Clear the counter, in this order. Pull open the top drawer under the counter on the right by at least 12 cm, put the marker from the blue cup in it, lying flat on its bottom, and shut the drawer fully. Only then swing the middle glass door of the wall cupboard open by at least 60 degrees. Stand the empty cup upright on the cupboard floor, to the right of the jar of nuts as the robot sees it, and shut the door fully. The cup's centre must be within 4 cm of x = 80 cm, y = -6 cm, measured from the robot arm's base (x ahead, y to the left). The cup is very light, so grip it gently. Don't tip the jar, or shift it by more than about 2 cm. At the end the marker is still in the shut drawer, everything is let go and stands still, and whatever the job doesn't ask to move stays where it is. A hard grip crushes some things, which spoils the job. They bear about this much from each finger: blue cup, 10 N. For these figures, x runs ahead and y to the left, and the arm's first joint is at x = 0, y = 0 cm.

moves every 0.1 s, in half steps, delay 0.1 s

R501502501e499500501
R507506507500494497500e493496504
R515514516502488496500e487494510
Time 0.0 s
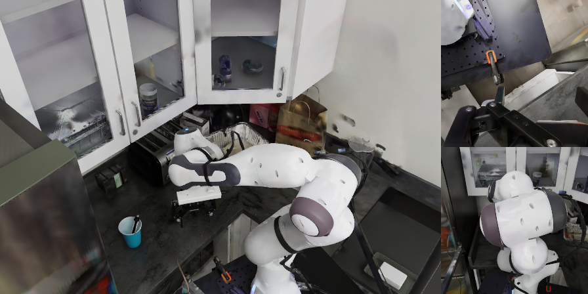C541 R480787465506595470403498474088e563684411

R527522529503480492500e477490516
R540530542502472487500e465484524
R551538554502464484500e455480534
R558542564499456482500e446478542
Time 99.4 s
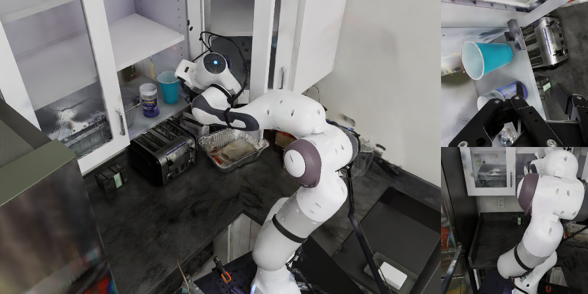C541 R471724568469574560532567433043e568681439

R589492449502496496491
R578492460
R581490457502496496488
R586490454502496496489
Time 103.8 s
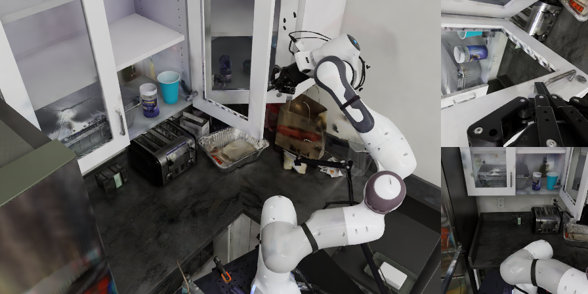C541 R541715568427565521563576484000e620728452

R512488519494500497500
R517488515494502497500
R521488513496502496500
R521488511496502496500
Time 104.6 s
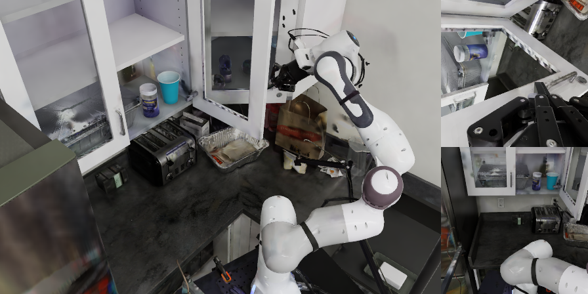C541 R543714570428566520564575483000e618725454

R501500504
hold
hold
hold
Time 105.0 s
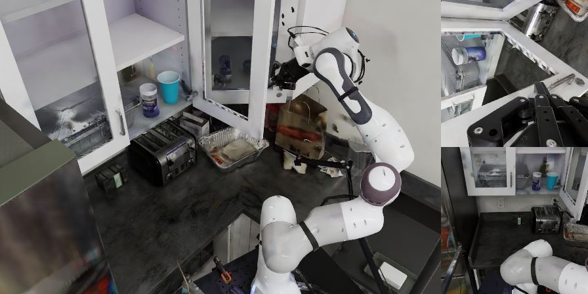C541 R543714570429567520565574482000e617723454

hold
hold
R499498496
R499498496
R500498497
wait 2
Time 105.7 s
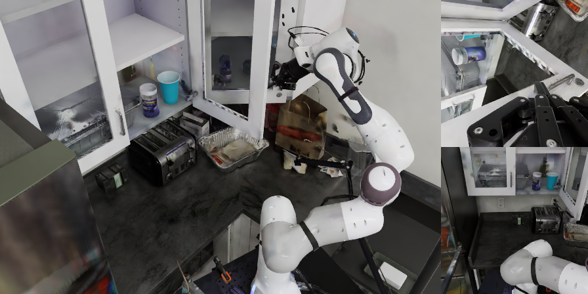C541 R543714570428567520565574482000e617723454

R499500496
R497500497
R496500496
R496500496
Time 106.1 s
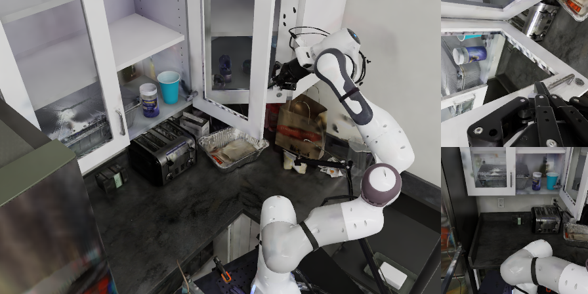C541 R543714570428567519564575482000e618724454

R497500497
hold
hold
hold
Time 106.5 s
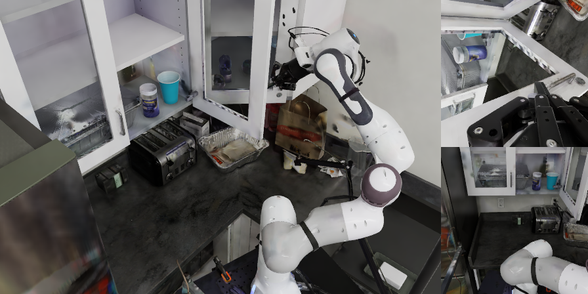C541 R543714570428566519564575483000e618724454

hold
R489500486
R475500471
R467500459
R465502454499506499500
R462502451500510500500
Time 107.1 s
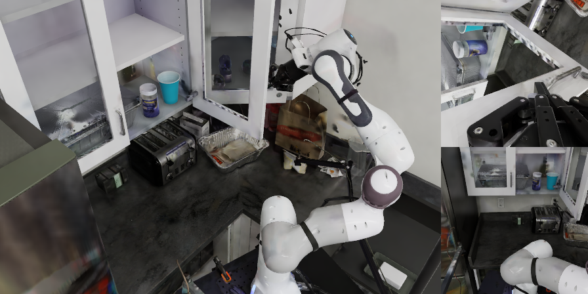C541 R539714565428567518565574484000e618725452

R456504448500512500500
R444504440499514501500
R433506434500514503500
R434506439498514504500
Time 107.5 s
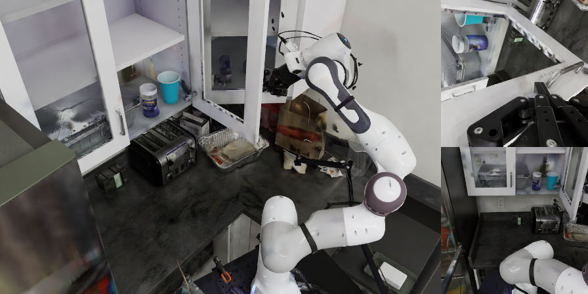C541 R530713556430568521565573482000e619725445

R430506440498514504500
R427506443498514504500
R422506444498516504500
R418508445498516504500
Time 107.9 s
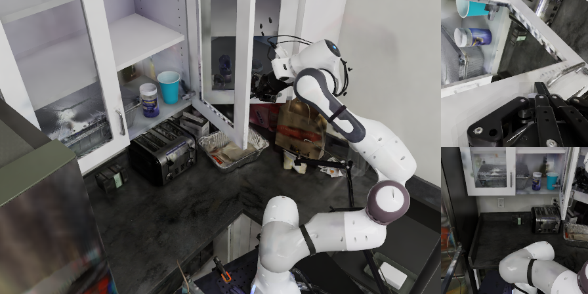C541 R521713548431568525564574479000e619724440

R414508449497516503500
R414510452497516503500
R411510461497516503500
R410512469497516503500
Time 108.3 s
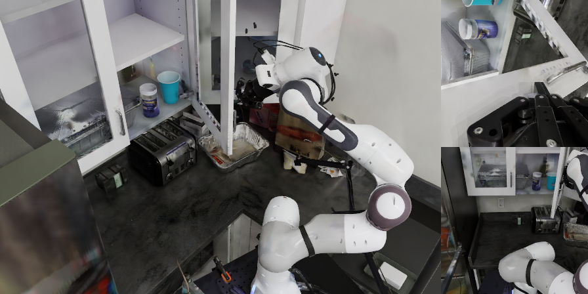C541 R506712538431566529562575476000e618722436

R410514475497516500500
R407514483497516500500
R407514489496518498500
R404514494496518498500
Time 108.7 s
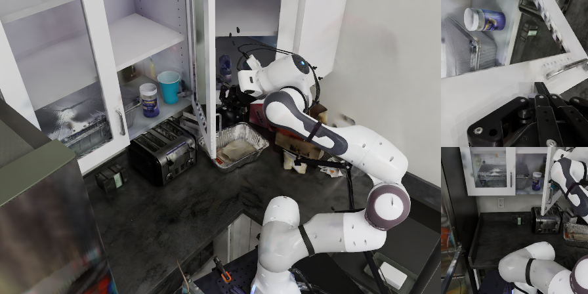C541 R492712533432566532560575473000e615717435

R402514501496518498500
R398514505496516498500
R398512508496516498500
R395512514496516498500
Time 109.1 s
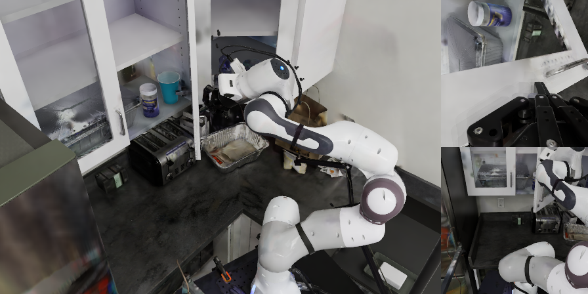C541 R479712531434566536558575469000e609708436

R391510518497516500500
R389510522497514500500
R390508529497514500500
R391506536496514498500
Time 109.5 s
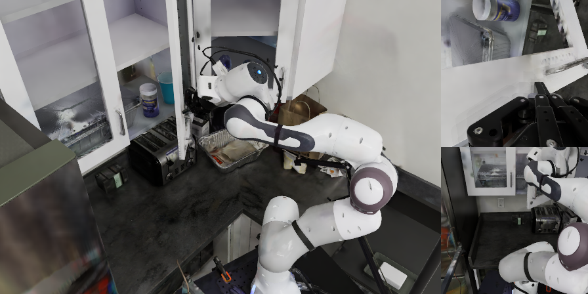C541 R466713530436566539557575467000e601699438

R391504542497516497500
R392502549497516497500
R391502553499516499500
R389502558497516500500
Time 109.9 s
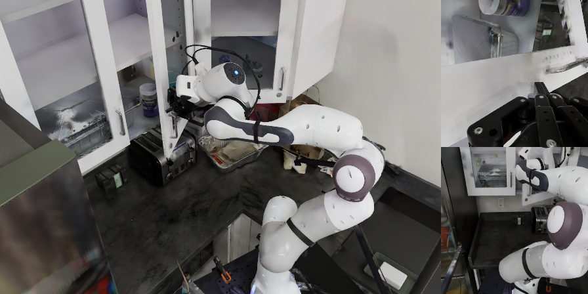C541 R450713534439567543555575463000e587689442

R392502563497516500500
R393502568499514499500
R393502570500514500500
R396502576500514500500
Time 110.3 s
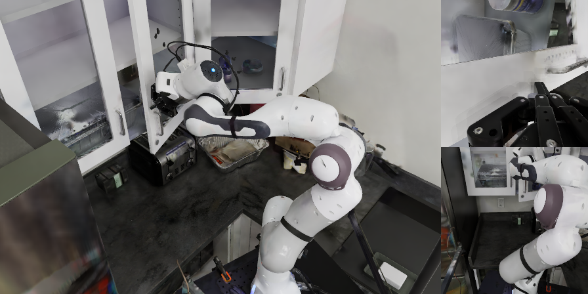C541 R436713539441567545553574460000e572683446

R399504582500516500500
R417504575500514500500
R426504573500512500500
R434504570500512500500
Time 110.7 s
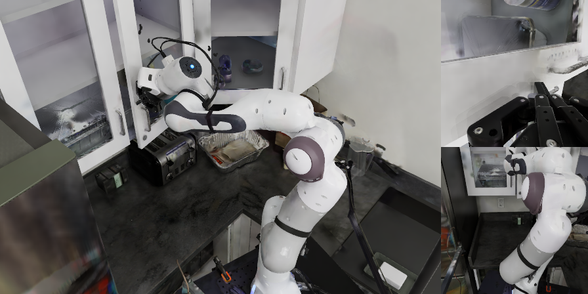C541 R425713546443567547552574457000e559679449

R443502568501510501500
R449502565503508500500
R464504553503506500500
R476504542
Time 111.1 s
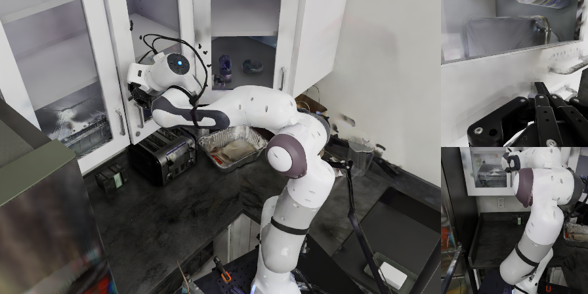C541 R419713551444567549550574454000e551679450

R486504532
R492504527
R507500516503502500514
R518494505501502499509
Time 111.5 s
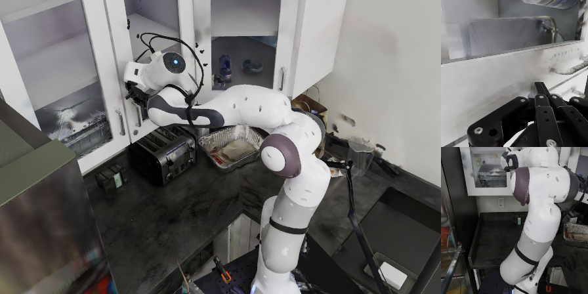C541 R418713551445567549549574454003e549678450

R536486486501502499520
R549476473504502499512
R552482470503502497510
R556490466500502497515
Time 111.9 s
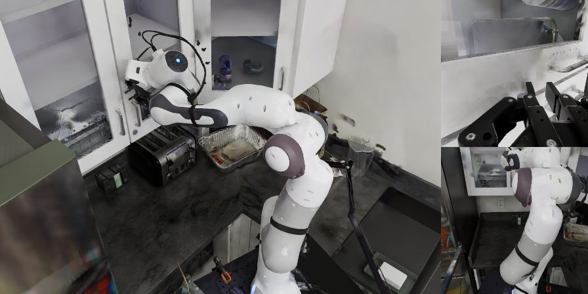C541 R422708548444566550549575456024e553679449

R556498469500502497514
R553502472500504497514
R549506476499504496506
R542508480500504494500
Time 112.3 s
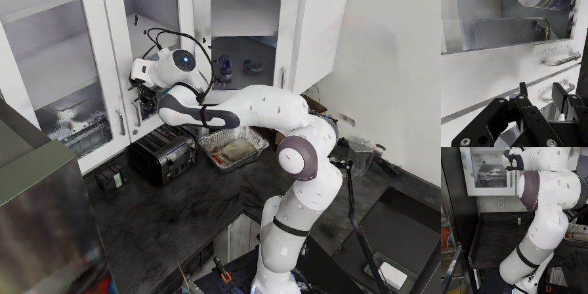C541 R426706544443566549549575456038e560679448

R537510484500504494507
R534510487502504496507
R534510490502506496505
R534510490502506496500
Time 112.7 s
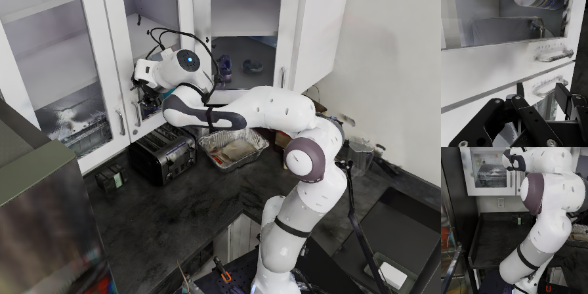C541 R429705542443566549549575456045e563680447

R533510491500506494500
R528512495500506494500
R525512501500506494500
R523514504502506496500
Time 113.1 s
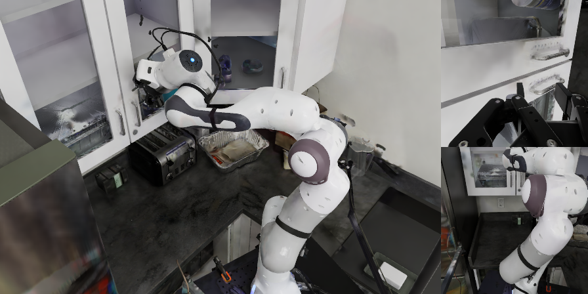C541 R430704540443566549549575456045e565680446

R521516505502506496500
R518516505502504496500
R518514505502504496500
R515512505
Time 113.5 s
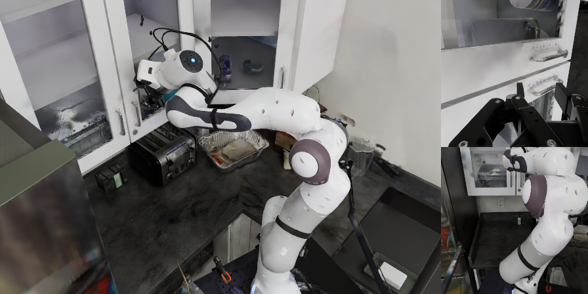C541 R431706541444566550549575455045e566680446

R511508500
R506504500
hold
hold
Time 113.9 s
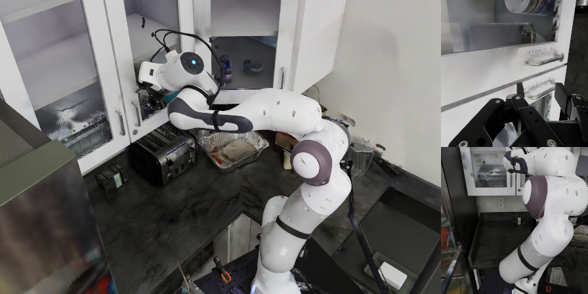C541 R432706541445567550550574455045e566680445

hold
hold
hold
hold
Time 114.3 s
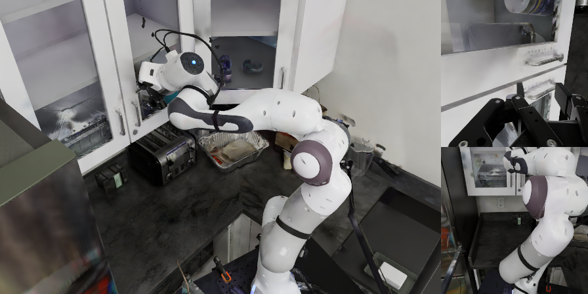C541 R433706541445567550550574455045e566680445

hold
hold
hold
hold
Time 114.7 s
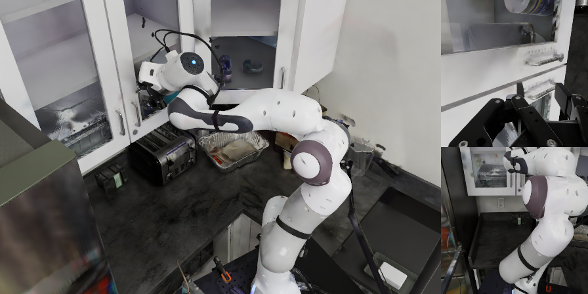C541 R433706541445567550550574455045e566680445

hold
hold
hold
hold
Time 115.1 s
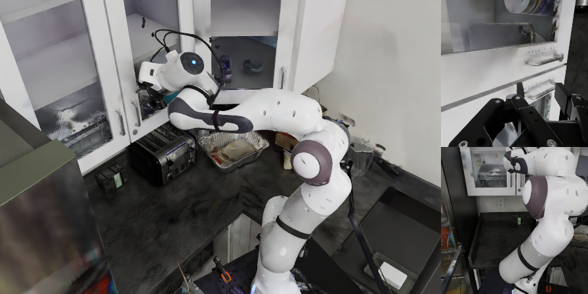C541 R433706541445567550550574455045e566680445

done
